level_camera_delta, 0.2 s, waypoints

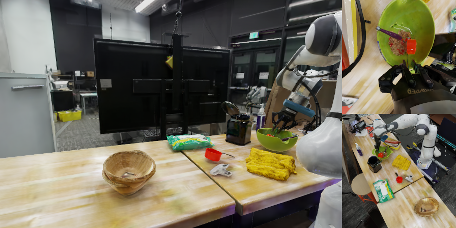R 597 265 940, -35 92 17, -82 -39 41, 27. Camera 352, 0 19 98, 100 -1 0

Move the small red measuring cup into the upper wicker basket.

R500499499500500500499
